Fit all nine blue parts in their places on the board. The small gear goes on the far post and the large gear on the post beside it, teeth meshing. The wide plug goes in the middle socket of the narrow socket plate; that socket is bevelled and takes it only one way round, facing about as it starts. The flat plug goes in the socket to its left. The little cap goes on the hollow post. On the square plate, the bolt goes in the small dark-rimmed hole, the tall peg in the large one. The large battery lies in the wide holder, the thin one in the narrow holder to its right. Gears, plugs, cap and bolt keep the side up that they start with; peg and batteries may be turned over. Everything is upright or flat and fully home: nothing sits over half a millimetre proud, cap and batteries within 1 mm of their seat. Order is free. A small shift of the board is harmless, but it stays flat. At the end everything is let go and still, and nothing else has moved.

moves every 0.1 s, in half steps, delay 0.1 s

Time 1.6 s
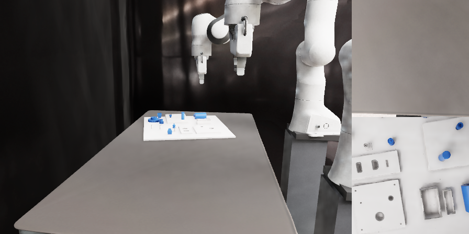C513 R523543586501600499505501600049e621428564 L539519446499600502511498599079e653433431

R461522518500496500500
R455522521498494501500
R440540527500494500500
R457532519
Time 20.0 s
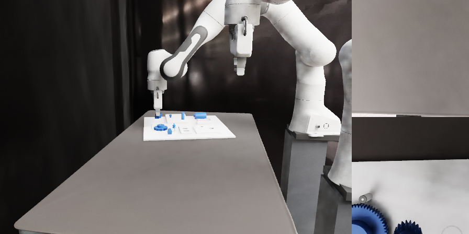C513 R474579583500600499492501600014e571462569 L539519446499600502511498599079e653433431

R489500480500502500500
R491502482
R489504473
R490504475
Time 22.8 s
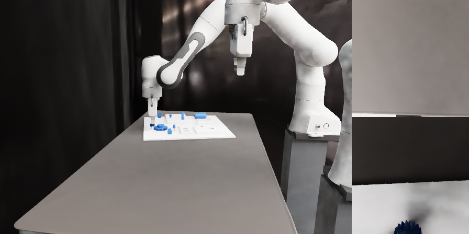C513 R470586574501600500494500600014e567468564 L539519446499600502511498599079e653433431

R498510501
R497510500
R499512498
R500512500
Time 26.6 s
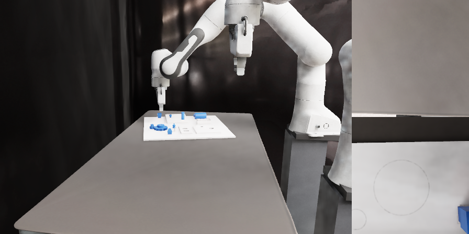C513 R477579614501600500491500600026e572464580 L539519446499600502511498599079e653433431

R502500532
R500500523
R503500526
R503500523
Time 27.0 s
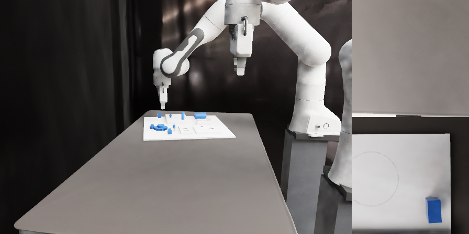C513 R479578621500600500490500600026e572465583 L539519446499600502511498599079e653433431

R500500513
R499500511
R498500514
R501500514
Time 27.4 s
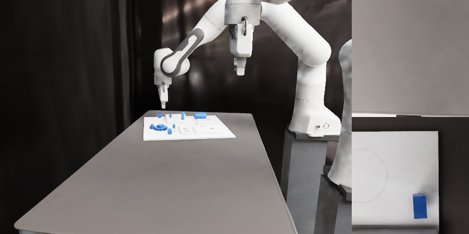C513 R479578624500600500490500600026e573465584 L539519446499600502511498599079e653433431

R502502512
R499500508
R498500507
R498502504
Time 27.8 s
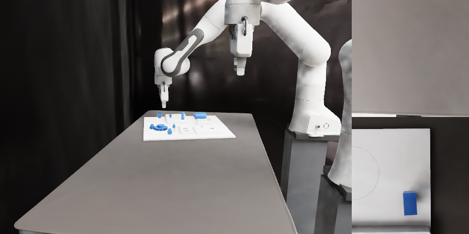C513 R479578626500600500490500600026e573466585 L539519446499600502511498599079e653433431

hold
hold
hold
hold
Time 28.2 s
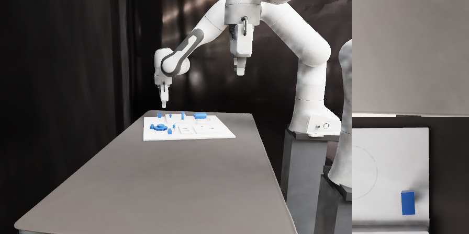C513 R479578626501600500490500600026e572466585 L539519446499600502511498599079e653433431

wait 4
R489512499500496500500
R480524498500494500500
R482522499
R490518500500498500500
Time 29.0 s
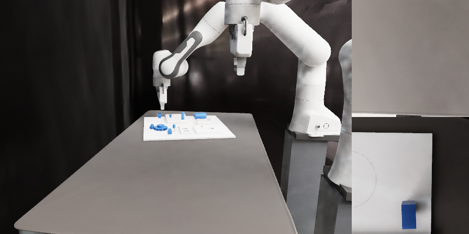C513 R477581626500600500488500599026e571469586 L539519446499600502511498599079e653433431

R493514501500496500500
R494520499
R493520501
R494508502500498500500
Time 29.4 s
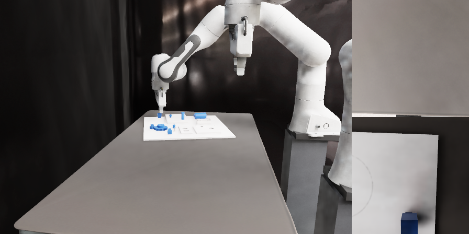C513 R476585626501600500486500599026e569473586 L539519446499600502511498599079e653433431

R497506500
R500512500
R500512500
R498510501
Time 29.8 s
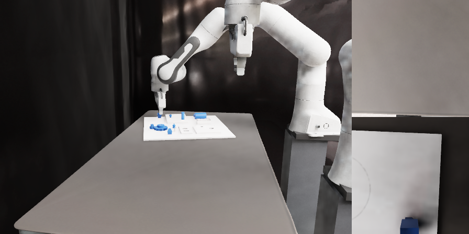C513 R475587626501600499485501599026e568474586 L539519446499600502511498599079e653433431

R498506501
R498504501
hold
hold
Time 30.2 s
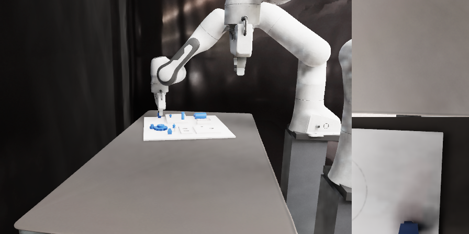C513 R475588626501600499485501599026e568475587 L539519446499600502511498599079e653433431

hold
hold
hold
hold
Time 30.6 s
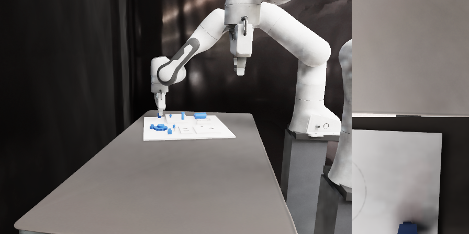C513 R475588626501600500485501599026e568475587 L539519446499600502511498599079e653433431

R501500502500500500495
R501502502500500500495
R500502500500500500493
R499500498500498500493
R500500500500500500493
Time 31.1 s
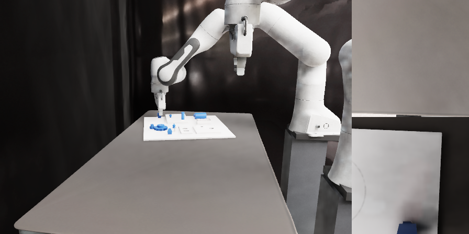C513 R475588626501600500485501599015e568475587 L539519446499600502511498599079e653433431

R501500502500500500495
R500500500500500500495
R500500500500500500495
R500500500500500500506
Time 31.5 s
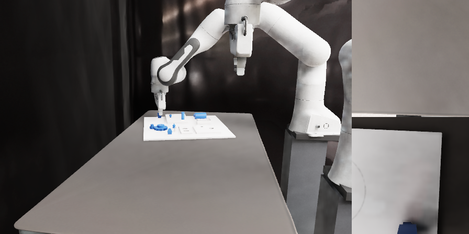C513 R475588626501600500485500599011e568475587 L539519446499600502511498599079e653433431

R500492500
R500482500
R505472491
R512470483
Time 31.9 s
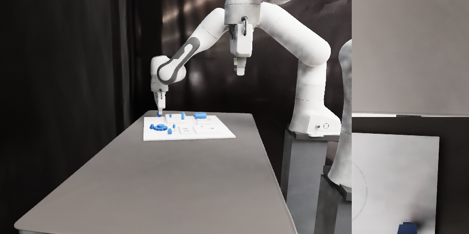C513 R475586626500600500485500599011e569474587 L539519446499600502511498599079e653433431

R521478465
R527486453
R535494441
R537496437501502502500
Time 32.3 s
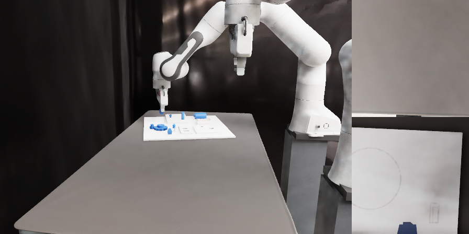C513 R479582618501600499484501599011e571467583 L539519446499600502511498599079e653433431

R535498444
R535498444500502500500
R535498441
R535498438500502500500
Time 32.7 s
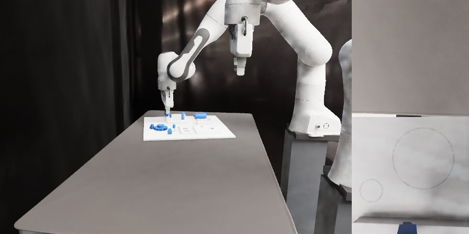C513 R486582606501600499486501599011e574460578 L539519446499600502511498599079e653433431

R524498460
R524498463
R529498453500502500500
R538498432
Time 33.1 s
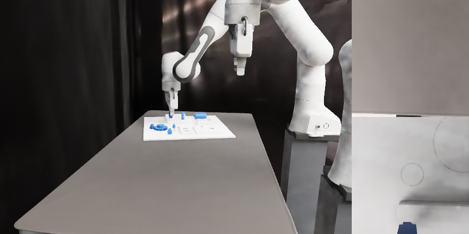C513 R491582596501600499487501599011e577455574 L539519446499600502511498599079e653433431

R525498454
R523498464501502502500
R529498459
R537498434
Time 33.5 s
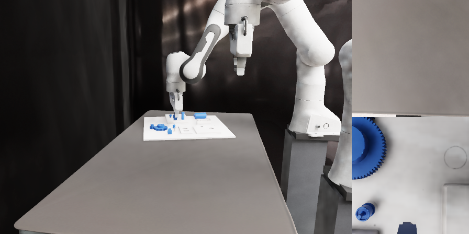C513 R497582586501600499488501599011e580451570 L539519446499600502511498599079e653433431

R525498454500502500500
R519500469
R520502471
R523500458
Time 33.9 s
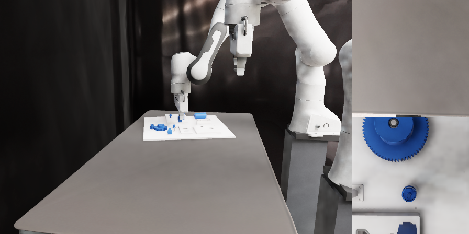C513 R502582576501600499488501599011e582448566 L539519446499600502511498599079e653433431

R518498465
R510500484
R510504487502502499500
R509504485
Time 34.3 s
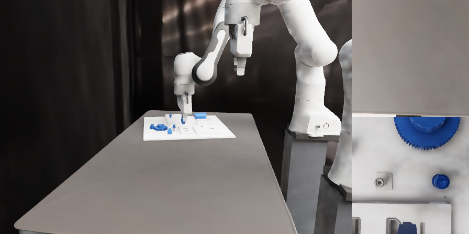C513 R506582570501600499489501599011e583447564 L539519446499600502511498599079e653433431

R509504485
R508502491
R505500496
R502504496
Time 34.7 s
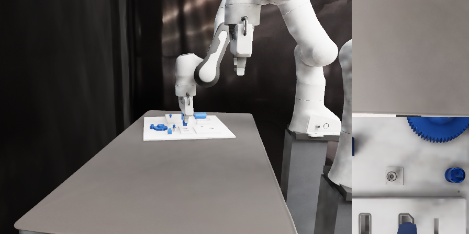C513 R507583567501600499489501599011e583447563 L539519446499600502511498599079e653433431

R502508499
R501510502
R500510500
R500504500
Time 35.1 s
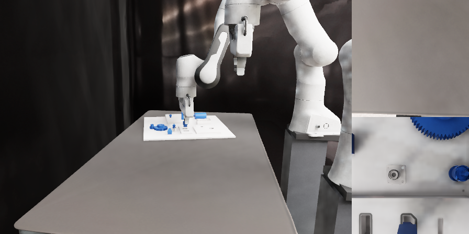C513 R507584567501600499489501599011e583447563 L539519446499600502511498599079e653433431

hold
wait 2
R498502501
R498504501
R498506501
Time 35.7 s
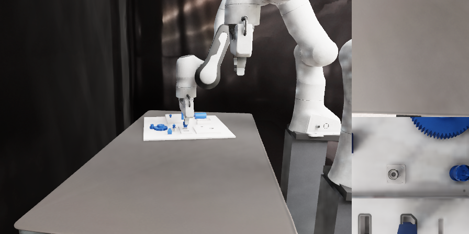C513 R507585567501600499489501599011e582448563 L539519446499600502511498599079e653433431

R497508500
R497506500
R500506500
R500506500
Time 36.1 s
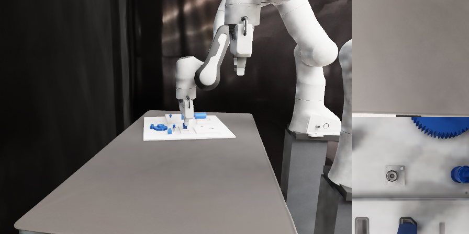C513 R507586567501600500489501599011e582448563 L539519446499600502511498599079e653433431

R500506500
R500508500
R500508500
R498510501
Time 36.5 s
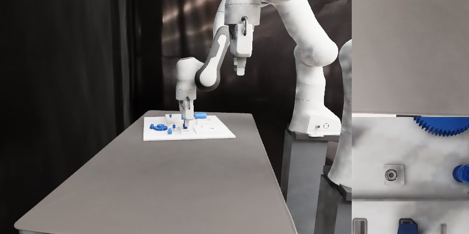C513 R507587567501600500489501599011e581449563 L539519446499600502511498599079e653433431

R500510500
R500506500
hold
hold
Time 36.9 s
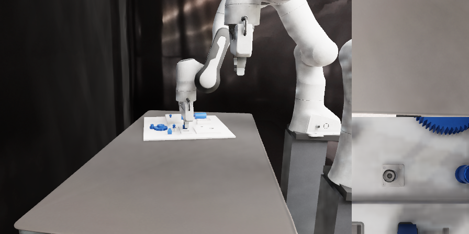C513 R507589567501600500489501599011e580450563 L539519446499600502511498599079e653433431

hold
R500500500500500500514
R500498500500500500510
R500498500500500500506
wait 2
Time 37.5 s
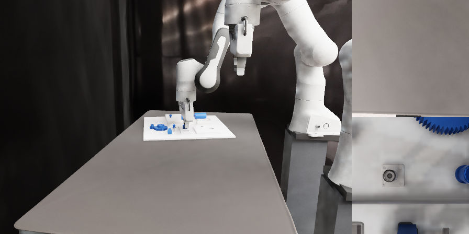C513 R507589567501600500489501599019e580450563 L539519446499600502511498599079e653433431

hold
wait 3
R500488500
R500478500
R496466495
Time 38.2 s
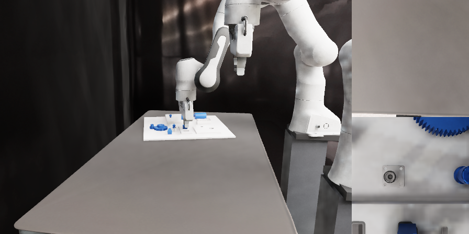C513 R507587567501600500489500599018e581449563 L539519446499600502511498599079e653433431

R493466488
R477472467500500500507
R466480458500500500507
R471488467
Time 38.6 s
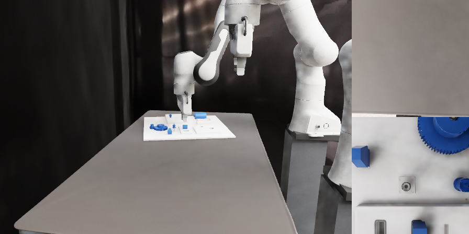C513 R504580563501600500489500599022e584446561 L539519446499600502511498599079e653433431

R477496477
R481498482
R478498476
R483498478
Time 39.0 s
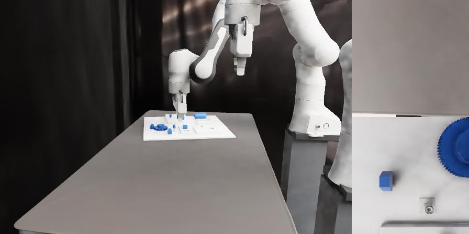C513 R499578557501600500489500599024e583447559 L539519446499600502511498599079e653433431

R488500489
R491500492
R490500490
R487500487
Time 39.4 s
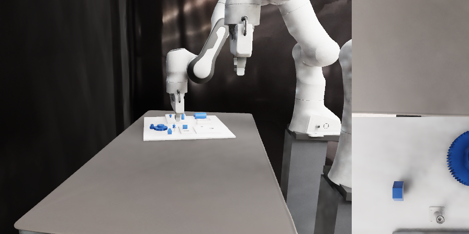C513 R497578555501600500489500599024e582448558 L539519446499600502511498599079e653433431

R493502491
R494502492
R491500492
R491500492
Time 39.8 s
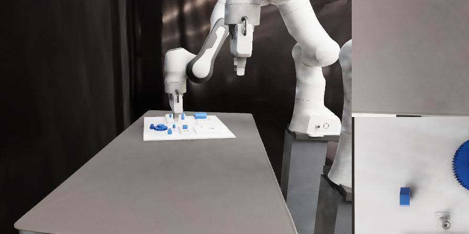C513 R496577553501600500489500599024e582448557 L539519446499600502511498599079e653433431

R496502495
hold
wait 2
R489516499
R479528499
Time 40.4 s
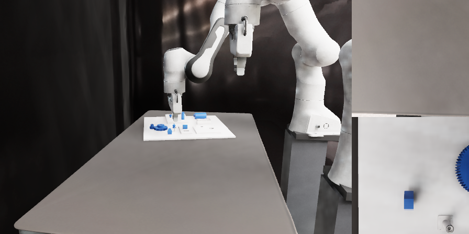C513 R495578552501600500489500599024e581449557 L539519446499600502511498599079e653433431

R480524498
R488520497
R493516498
R490522497
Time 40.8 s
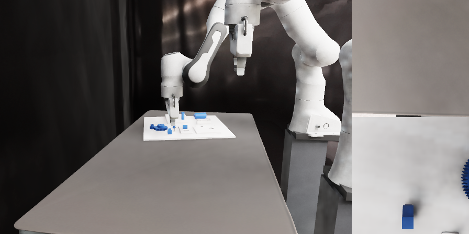C513 R492582552501600500489500599024e577453557 L539519446499600502511498599079e653433431

R492520499
R492510499
R496510498
R497514500
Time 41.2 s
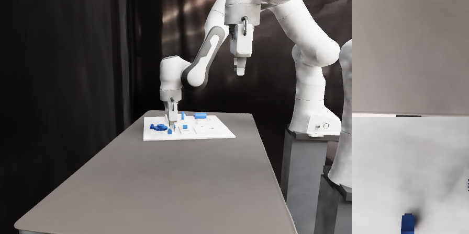C513 R491585552501600500489500599024e575455557 L539519446499600502511498599079e653433431

R499514498
R497508500
R497506500
R497506500
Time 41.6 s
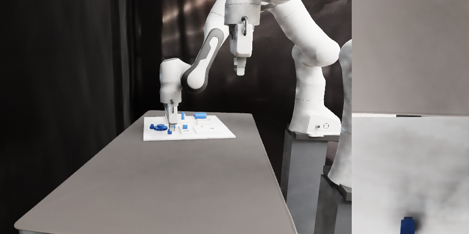C513 R491588552501600500489500599024e574456557 L539519446499600502511498599079e653433431

R497504500
hold
hold
hold
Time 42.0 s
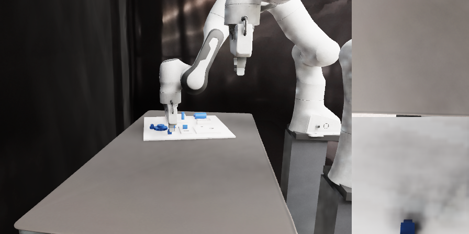C513 R491588552501600500489500599024e574457557 L539519446499600502511498599079e653433431

hold
R500502500498500501495
R500502500498500501495
R500502500500500500493
R502500499500500500494
R500500497500500500493
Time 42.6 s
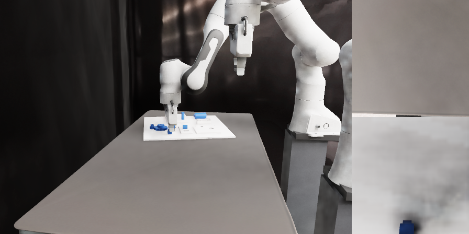C513 R491588552500600499489501599013e574457557 L539519446499600502511498599079e653433431

R500500500500500500495
R500500500500500500495
R500500500500500500495
R500490500500500500506
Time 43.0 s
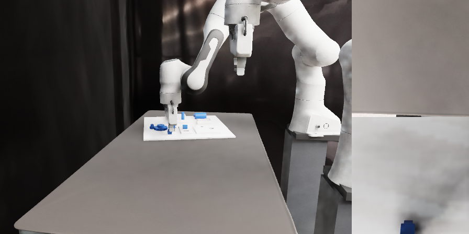C513 R491588552501600499489501599008e574457557 L539519446499600502511498599079e653433431

R500482500
R508472504
R518470506
R537478511
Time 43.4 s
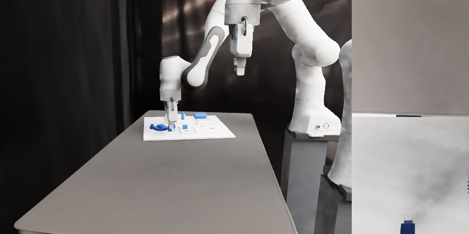C513 R491585552500600499489501599009e576454557 L539519446499600502511498599079e653433431

R554486516
R558496518
R547500517
R534502511
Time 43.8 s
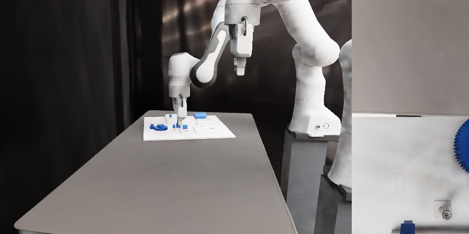C513 R501582555501600500489501599009e581449558 L539519446499600502511498599079e653433431

R527500509
R521498507
R517502505
R514506504
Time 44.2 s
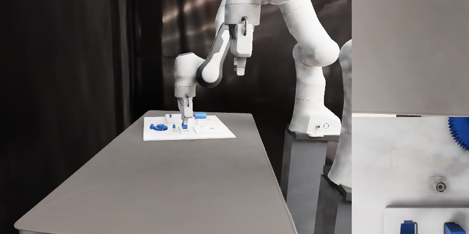C513 R506582557501600500489501599009e583447559 L539519446499600502511498599079e653433431

R514508504
R508504504
R504506502
R503510500
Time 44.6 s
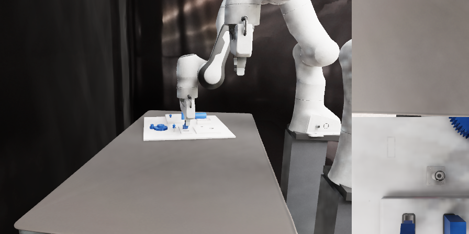C513 R508584558501600499489501599009e583447559 L539519446499600502511498599079e653433431

R503512500
R500508500
hold
hold
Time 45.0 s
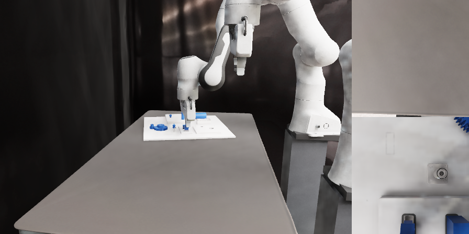C513 R509585558501600499489501599009e583447559 L539519446499600502511498599079e653433431

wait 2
R500502500
R500504500
R500506500
R497508500
R497508500
R497508500
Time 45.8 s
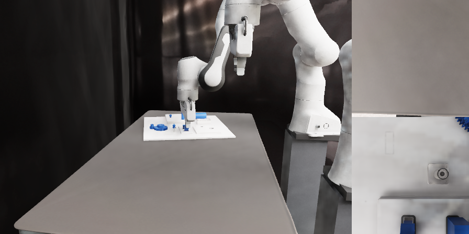C513 R508586558501600499489501599009e582448559 L539519446499600502511498599079e653433431

R500508500
R500508500
R500510500
R500510500
